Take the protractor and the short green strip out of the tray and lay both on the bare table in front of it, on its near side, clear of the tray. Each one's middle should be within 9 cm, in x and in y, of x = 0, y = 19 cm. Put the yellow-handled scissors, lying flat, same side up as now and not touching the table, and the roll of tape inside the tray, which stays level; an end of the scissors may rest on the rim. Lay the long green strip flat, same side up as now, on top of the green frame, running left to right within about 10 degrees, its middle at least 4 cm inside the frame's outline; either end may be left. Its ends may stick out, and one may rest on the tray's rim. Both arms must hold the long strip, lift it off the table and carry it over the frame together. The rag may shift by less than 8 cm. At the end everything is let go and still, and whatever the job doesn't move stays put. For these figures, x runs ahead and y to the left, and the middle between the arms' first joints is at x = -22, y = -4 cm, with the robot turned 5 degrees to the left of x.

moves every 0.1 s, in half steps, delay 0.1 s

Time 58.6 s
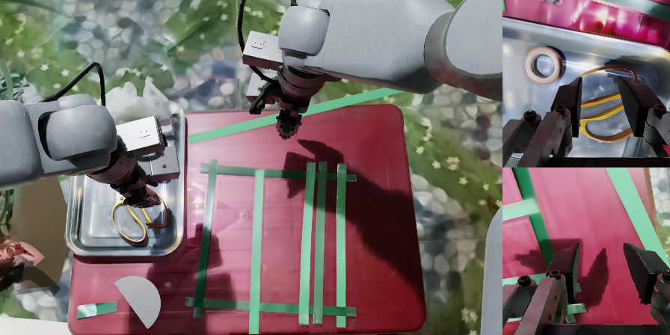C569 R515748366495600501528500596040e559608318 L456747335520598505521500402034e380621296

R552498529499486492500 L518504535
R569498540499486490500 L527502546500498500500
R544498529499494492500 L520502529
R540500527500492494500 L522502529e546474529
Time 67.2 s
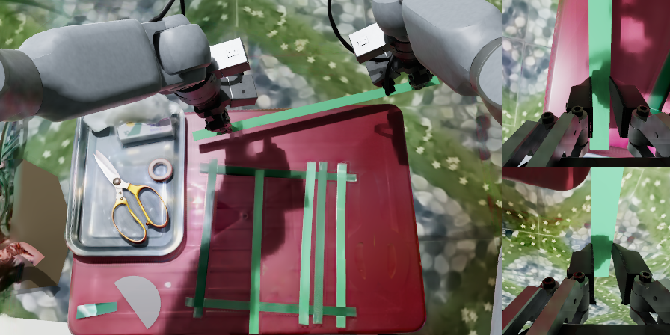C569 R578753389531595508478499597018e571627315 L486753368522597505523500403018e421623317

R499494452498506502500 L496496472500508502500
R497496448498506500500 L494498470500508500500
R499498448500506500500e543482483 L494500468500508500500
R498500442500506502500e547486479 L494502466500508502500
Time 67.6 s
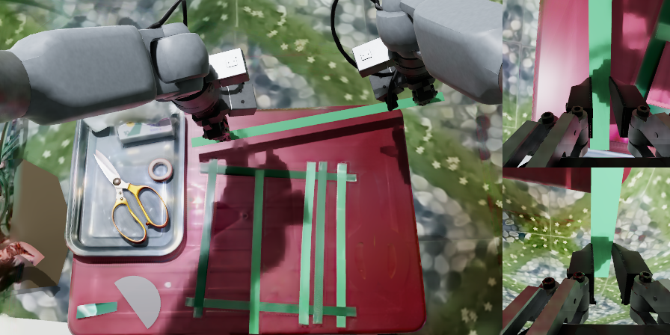C569 R578752380532595507482499598018e578621312 L486752363522597505518501402018e418620316

R498500440500508502500 L496502464500510502500
R496500440500508500500 L494504466498510502500
R496500442500506500500 L494504464498508502500
R498500440500506502500 L494504464500508500500
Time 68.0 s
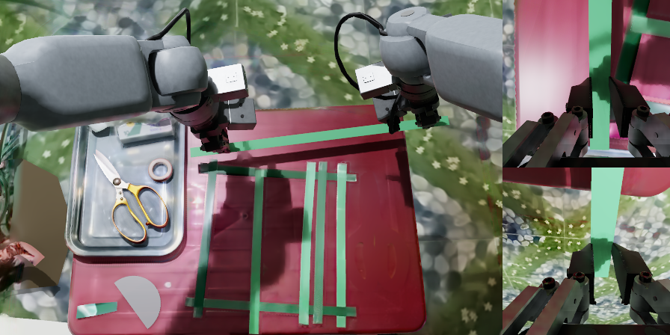C569 R579752368532594505489499599018e587618308 L486752357522598503512501401018e416619316

R496500440500508502500 L496504464500510500500
R496500438498508502500 L496504464498510502500
R496500442498506500500 L496504466500508502500
R496500442500506500500 L496502466500508500500
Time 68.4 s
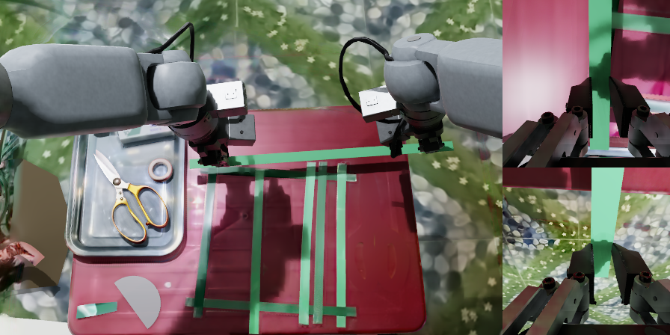C569 R579752356532595503495499600018e593616305 L486752350522597502506501400018e415617315

R496500438500508502500 L496502464500510500500
R498502438500508502500 L498504466500510502500
R496502442500508500500e471442516 L496504466498508502500
R501506446500504498500 L498512468498508500500
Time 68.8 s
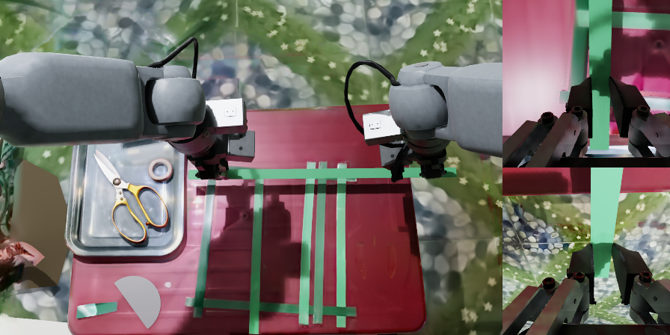C569 R579753343531595501502499600018e596613302 L485752344522598501500501400018e413616315

R503512456500502498500 L500516472500508500500
R502514464 L502516476
R501516480498502500500 L499520484
R499520490e473498518 L499522492
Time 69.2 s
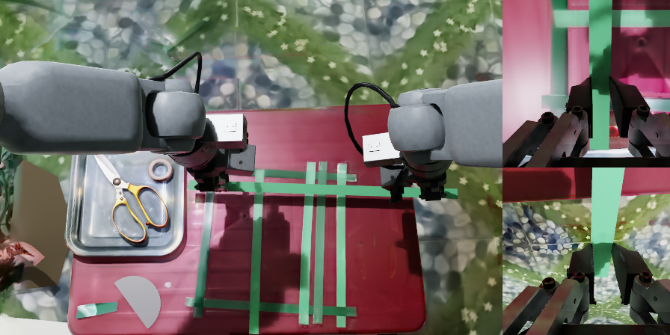C569 R579755335532595500504499600018e592607305 L485754340522598500496501400018e413617315

R500522494e463496522 L500522494
R504516500 L502516498500502500500
R504512502 L502512498
R502512500 L502512496
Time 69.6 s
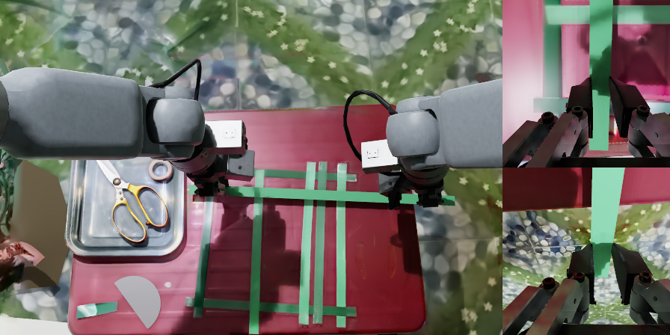C569 R579758334531595499505500600018e587607307 L485758339523597499496500400018e413619315

R502512498e463492518 L500514496
R502512500e453488523 L500516496
R506508504 L502512498500504502500
R504504504502500498529 L504508498500504502518
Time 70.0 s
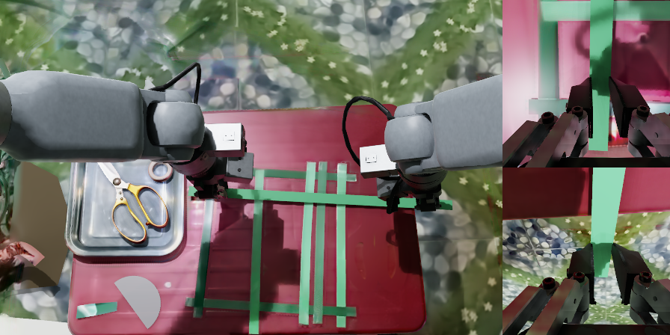C569 R579761333531595499505500600018e582607310 L485760339522597499495500400018e414620315

R502502504502500498529e486498505 L502506498500502500518e500508500
R500500504502500500521e486496505 L500504496500502500513e496508498
R502500504500500500506 L500502496
R502500504
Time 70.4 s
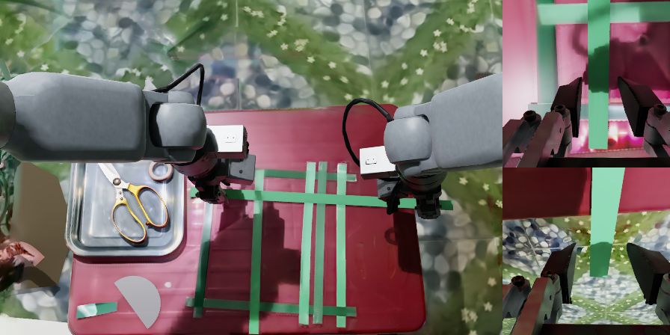C569 R579761333532595499506499600046e581607311 L485760339522597499494500400034e414621315

R500500504
hold
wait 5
R500474500 L500476500
R500450500 L498450500
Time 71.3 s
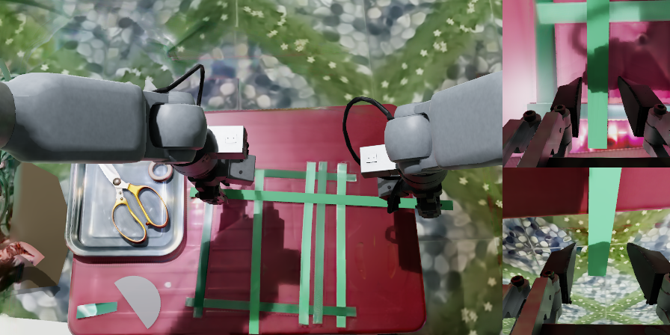C569 R579760333532595499506499600046e580603310 L485759338522598498494500400034e413619315

R506426494 L494424498
R513414485e489408481 L490412493
R523412477500500500540e484402475 L479412483500500500540
R532412474500498498540 L473414478500500500540
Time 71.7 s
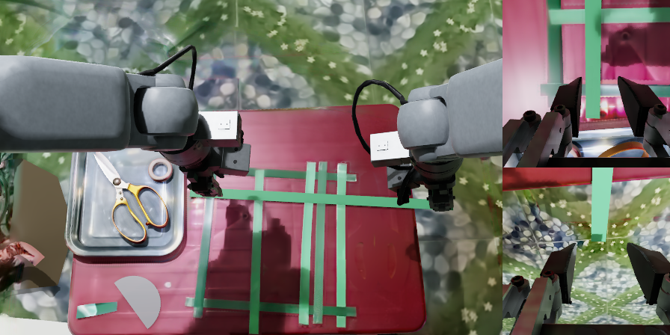C569 R581746332531595499506499600051e581592307 L483745338522598499495500400039e408610312

R536420466500500498533 L466422474500500500540
R534426466500500500515 L466426474500502500526
R518458475498500502505e490452477 L479458481500502500514e485454479
R505488488e480478497 L492488493500500500506e502476494
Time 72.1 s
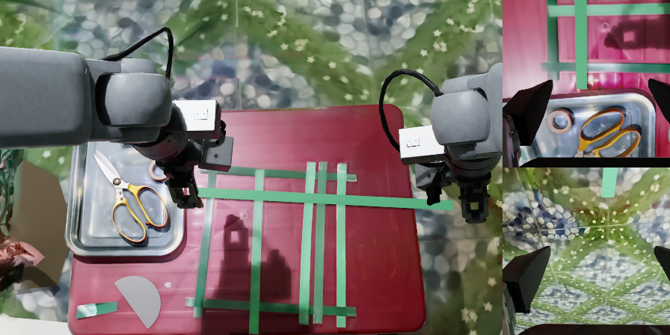C569 R587731327532595500506499600089e582577300 L477730334522598499495501400086e400599306

R502498496 L498502496
hold
hold
hold
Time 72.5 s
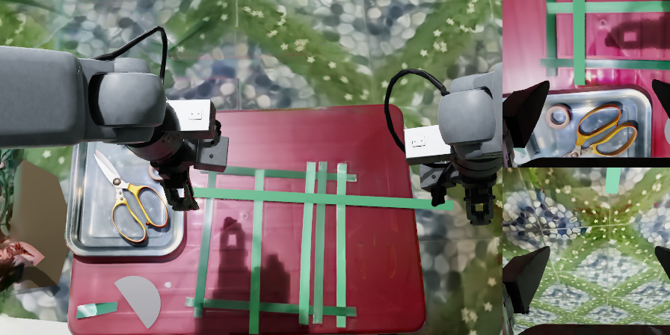C569 R588730327532595499506499600089e580574299 L476729333522598499495500400089e400596306

hold
hold
hold
hold
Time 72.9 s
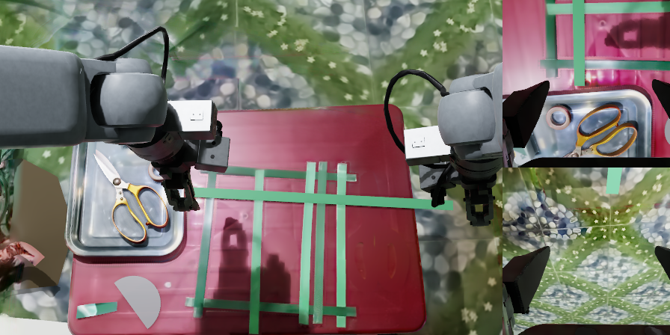C569 R587730326532595499506499600089e580574299 L476729333522598499495500400089e400596306

hold
hold
hold
hold
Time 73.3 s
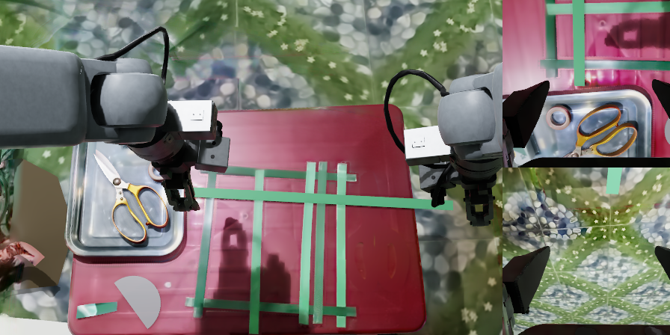C569 R587730326532595499506499600089e580574299 L476729333522598499495500400089e400596306

hold
hold
hold
hold
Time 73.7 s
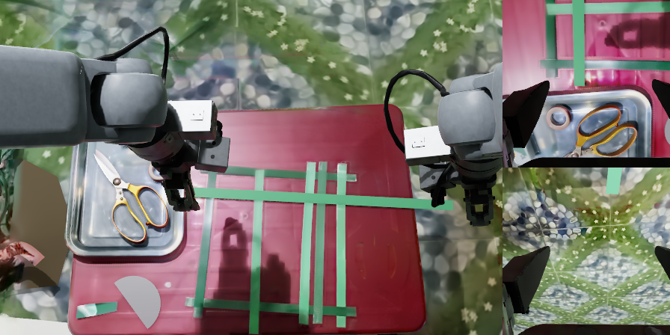C569 R587730326532595499506499600089e580574299 L476729333522598499495500400089e400596306

done
